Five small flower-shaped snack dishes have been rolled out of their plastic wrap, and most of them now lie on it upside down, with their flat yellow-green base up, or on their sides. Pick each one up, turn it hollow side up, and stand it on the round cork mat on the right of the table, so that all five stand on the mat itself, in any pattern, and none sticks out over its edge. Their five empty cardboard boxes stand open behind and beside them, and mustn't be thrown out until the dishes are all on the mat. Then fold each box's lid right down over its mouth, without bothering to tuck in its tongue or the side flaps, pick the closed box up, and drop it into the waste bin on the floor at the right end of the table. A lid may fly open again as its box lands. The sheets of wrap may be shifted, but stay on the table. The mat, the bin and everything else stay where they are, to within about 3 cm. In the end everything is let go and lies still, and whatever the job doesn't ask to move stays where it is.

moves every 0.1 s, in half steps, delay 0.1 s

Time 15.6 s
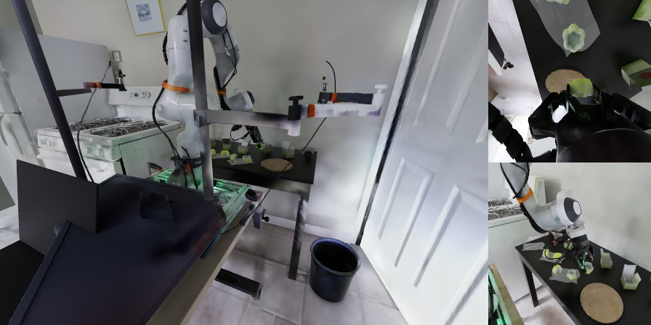C522 R526587522541590488526501597051e460443461

R655552481484532454490
R634560487485528459490
R589568499489518471490
R556572509492508480490
R527566514495502490490
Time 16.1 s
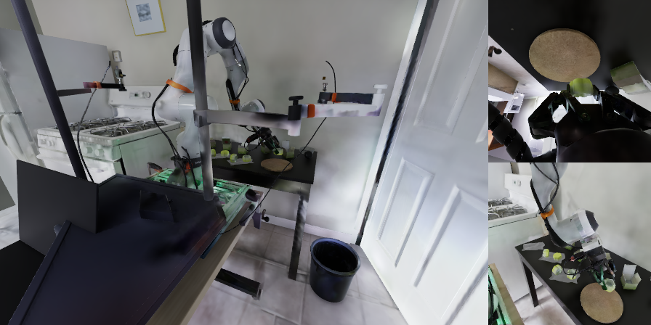C522 R554593514559574468547501588051e467454480

R513556513498500495490
R504540514
R499532515
R495524515
R491522514
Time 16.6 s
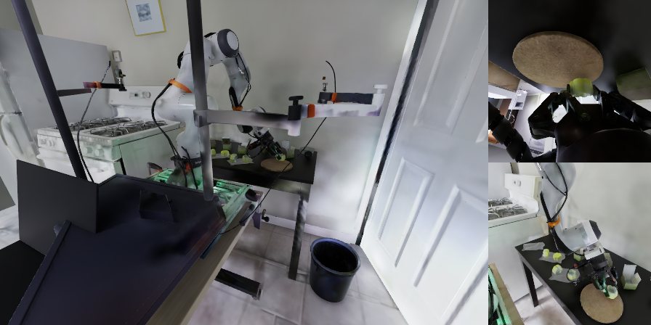C522 R559602514561570464550501587051e470462489

R491518514502494501490
R489516513504494501490
R490514511504494501490
R490514511504496501490
R490514511503496503490
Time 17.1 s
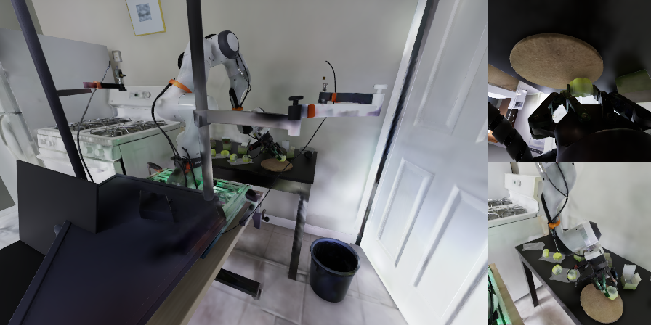C522 R559603514562569464549501587051e470463490

R490514511503496503490
R490512511503496503490
R490510509
R494506506
R497504501
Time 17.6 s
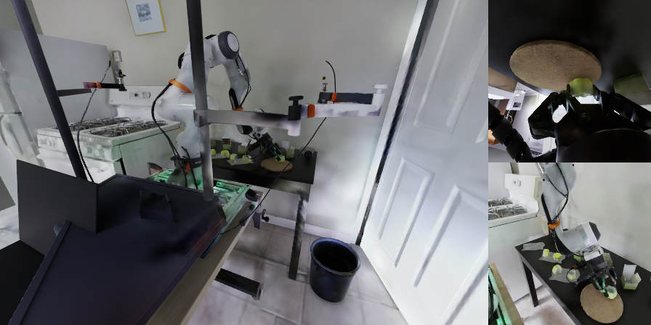C522 R558605516562570465548500588051e470463490

hold
hold
hold
R501500496500500500523
R501500498500500500523
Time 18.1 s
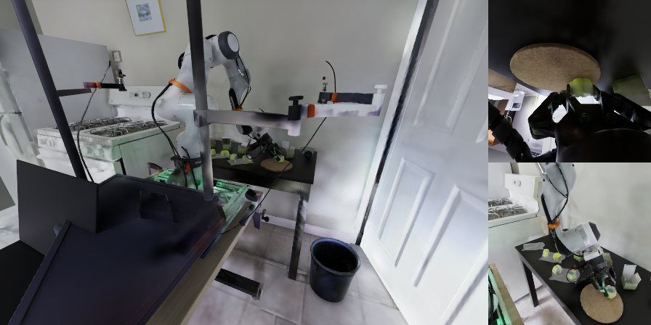C522 R558605516562570466548500588051e470464490

R499500497500500500523
R498500499500500500517
R493480502500500500508
R490462503
R485426507
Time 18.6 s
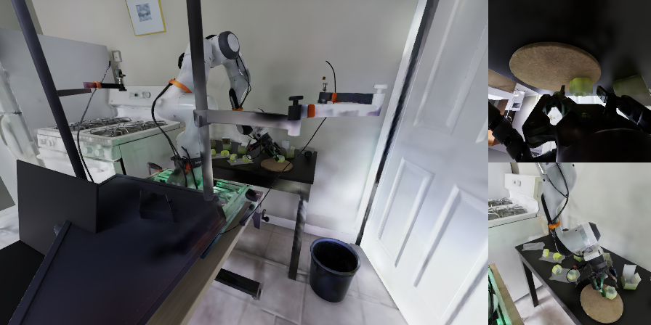C522 R558605516562570466548500588074e470463490

R477396507
R447382507499498504505
R416382505498498506505
R366396513497494509505
R328410519498490512500
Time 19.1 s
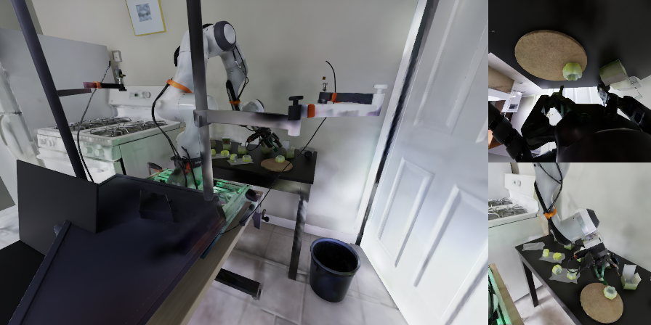C522 R556592521564571470546497589079e467456482

R299430524497488514500
R289444523497486516500
R290460519495486515500
R295472518495486515500
R299488518495486515500
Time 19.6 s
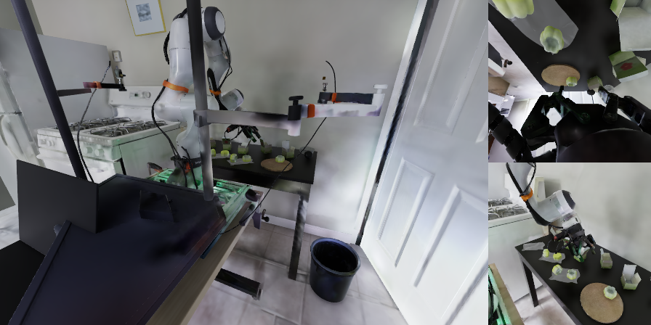C522 R520580533561576479537496593079e455445469

R303500519495486513500
R309520519495488513500
R313534520496488511500
R336548516495492509500
R356560514494496506500
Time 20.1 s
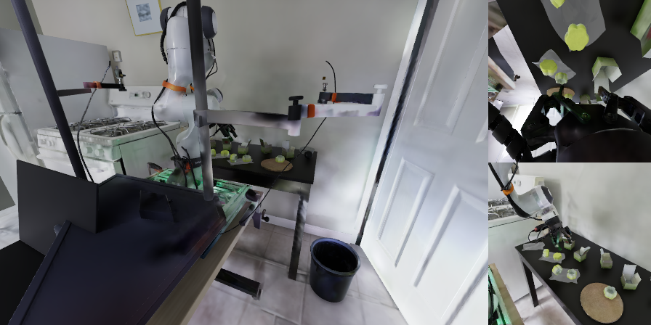C522 R483582542556582488525497597079e447444467

R395558510492500504500
R424550512493502502500
R458534507493504502500
R478520503496506501500
R488510498496506501500
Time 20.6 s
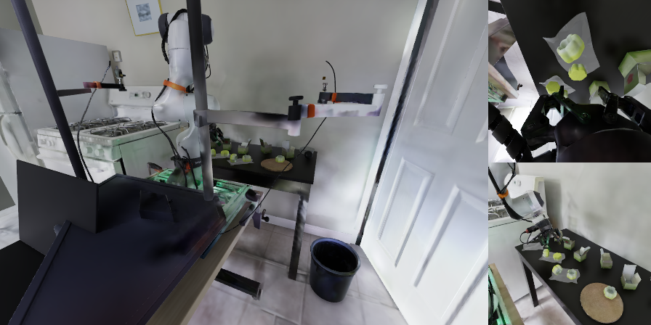C522 R467590545555583489522498598079e443447474

R491504495496504501500
R490502492496504501500
R490502492496504501500
R492502493
R496500494
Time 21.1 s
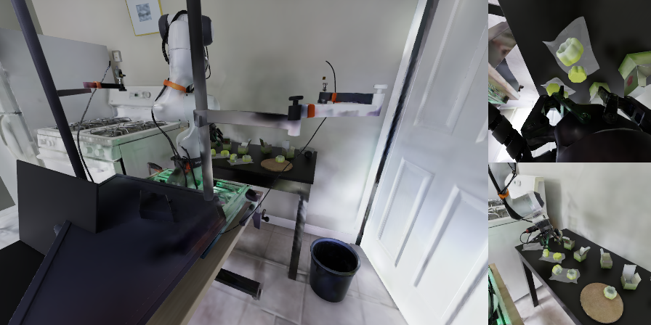C522 R465591545554583488523499597079e443448475

R501498496
R505498498
R504498499
hold
hold
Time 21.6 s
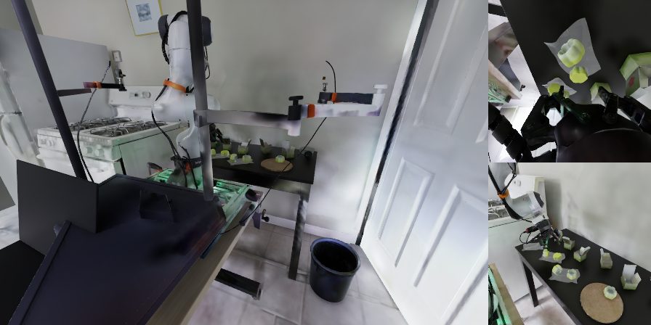C522 R465592545554583487524500597079e442448476

hold
hold
R505518498
R511536498500496500500
R520564496
R525586500502492501500
